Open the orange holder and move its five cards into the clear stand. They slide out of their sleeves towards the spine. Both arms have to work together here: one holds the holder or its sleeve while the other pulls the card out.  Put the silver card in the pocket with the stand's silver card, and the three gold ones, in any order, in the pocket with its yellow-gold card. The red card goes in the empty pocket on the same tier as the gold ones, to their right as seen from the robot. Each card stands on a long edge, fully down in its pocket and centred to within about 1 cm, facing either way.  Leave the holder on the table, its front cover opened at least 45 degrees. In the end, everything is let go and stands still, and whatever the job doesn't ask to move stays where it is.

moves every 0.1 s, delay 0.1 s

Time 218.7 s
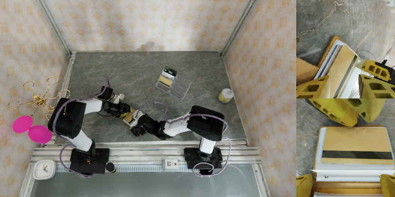C560 R488741341443568545563502578079 L482736354577563505563423508027

R506495507502503498510 L501483500497496501500
R506495508503503498500 L501478500493494502500
R506495508503504499500 L501477499489491503500
R506494509504504500500 L502476498487489502500
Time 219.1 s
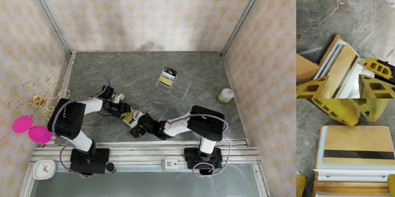C560 R488741340442569544562502578092 L481735353574567504566426514028

R505494509505504502500 L503478498485486502500
R504495508506503503500 L504479500485485502500
R500495508506503505500 L505479502484483502500
R498495507506502507500 L505479503484482502500
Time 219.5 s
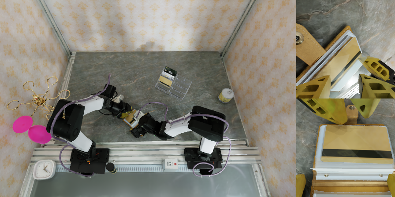C560 R490741341443568547563500577092 L482734351569572500568435534028

R497495507507502508500 L505480503483481502500
R496495507507502509500 L504481502483480502500
R494495507507502508500 L505482502482480502500
R493496507507502508500 L505484501482480502500
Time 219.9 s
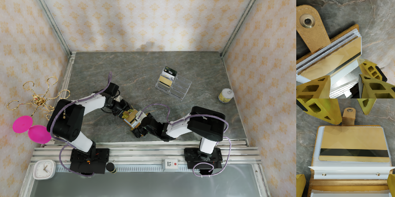C560 R491741341441564549564500577092 L483733351565576498564447556028

R493496507506502507500 L505484502482480503500
R493496506505501506500 L505487501481480503500
R493496506504501505500 L505489500481481503500
R493496506503501504500 L505492498481483503500
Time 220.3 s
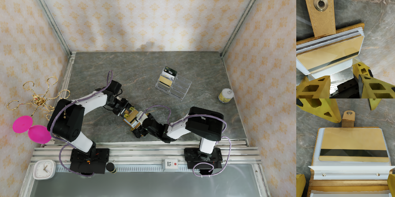C560 R491741341439561551564500577092 L484731351561579495555462574028

R493496506503501504500 L504493497483484503500
R493496506503501504500 L505493498484485502500
R493496506503501504500 L505495498486486502500
R493496506503501504500 L505496498486487501500
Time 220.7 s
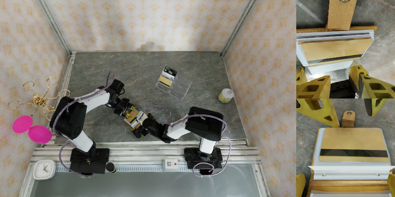C560 R491741341439560551564500577092 L485731350557581490546478586028

R493496506503501504500 L505498498488488501500
R493496506503501504500 L505498499489489500500
R493496506503501504500 L505496500491491499500
R493496506503501504500 L506496500492492499500
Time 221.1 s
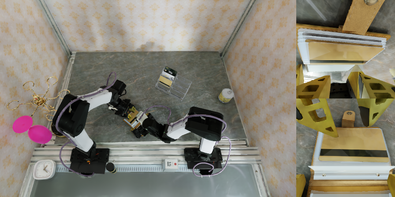C560 R491741341439560551564500577092 L485734349555582486538490592028

R493496506503501504500 L507497500493492499500
R493496505503501504500 L507496500494493499500
R493496505503501504500 L505495501496494498500
R493496506503501504500 L504493503498496497500
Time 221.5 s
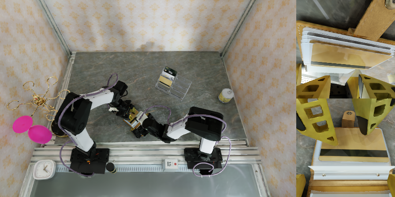C560 R491741341439560551564500577092 L486736348554583484533497594028

R493496506503501504500 L504491504499497497500
R493496505503501504500 L504491504500497496500
R493496505503501504500 L504491504500498496500
R493496505503501504500 L504491504500498496500
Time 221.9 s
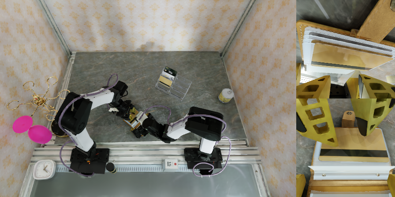C560 R491741341439560551564499577092 L486736348554583483531499595028

R493496505503501504500 L504492503501499496500
R493495505503501504500 L504492502501499497500
R493496505503501504500 L503494501
R493496505503501504500 L502494502
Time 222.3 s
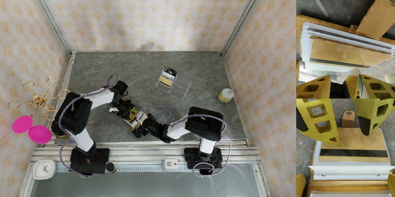C560 R491741341439560552564499577092 L487735348555582483530499595028

R493496505503501504500 L502495502
R493496505503501504500 L502495502
R493496505503501504500 L501496502
R493496505503501504500 L500498502
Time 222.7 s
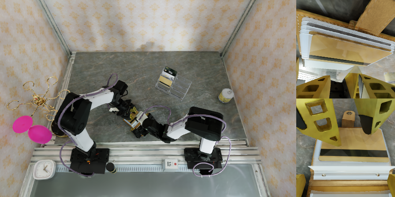C560 R491741341439560552564499577092 L487734348556581484530499596028

R493495505503501504500
R493496505502501504500
R493496505502501504500
R496496503501501502500
R499496501500500501500
R500495501
R500494500500500500500
R500491500 L500501500
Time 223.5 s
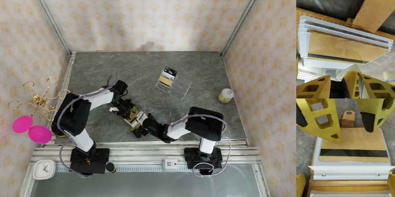C560 R491741341439561552564499577092 L487734349556581485530498595028

R498487501 L501501500
R496486503 L502502500
R492484504501500504500 L503502500500501500500
R489483507502501506500 L505503500
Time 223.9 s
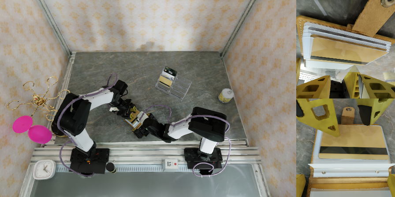C560 R494741341442564551564497577093 L488734349557581485530497595028

R487482510503501508500 L506504500
R486481510503501508500 L505504500
R485481513504501509500 L506505500
R484481516504502510500 L506506500
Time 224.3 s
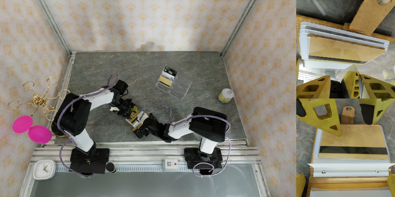C560 R494741341443564551564497577093 L488733349557581486530496595028

R482480518504502510500 L507507499
R482480516504502510500 L506508499497501501500
R481480513505501510500 L504508499497501502500
R480480511505500510500 L502509499497500502500
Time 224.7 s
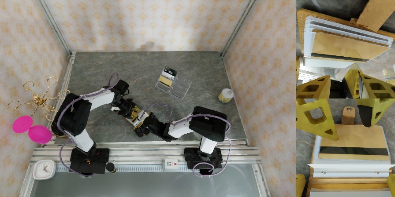C560 R495741343443564552565497576093 L490733350558581487530494595028

R481481511505500509500 L501510496496500502500
R481481511505500509500 L500510495496500502500
R481481511505500509500 L500510495496500502500
R481481510504500509500 L500509496497500502500
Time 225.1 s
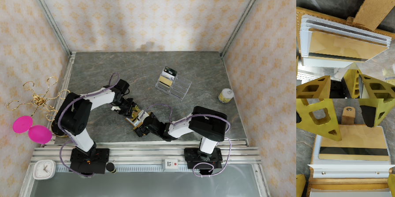C560 R495741343443564552566497575093 L490733350558581486530495595028

R481481509504500509500 L500506497
R481481509504500509500 L500503499
R483481507504500509500
R484482504504499509500
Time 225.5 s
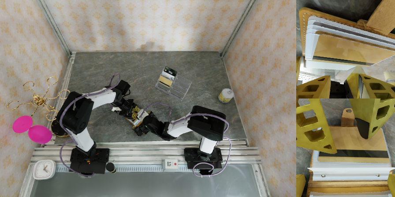C560 R494741345444564553567497575093 L491735350557581484530497595028

R485482503504499509500
R486482503504499508500
R487482503503499508500
R488483502503499507500
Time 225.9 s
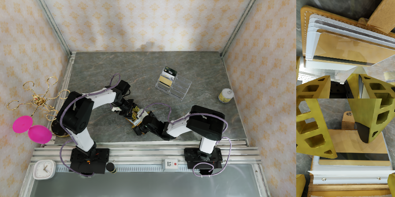C560 R493740345442562553567498574093 L491735350557581484530497595028

R490486501503499506500
R493490500502499504500
R497493501
R499496500
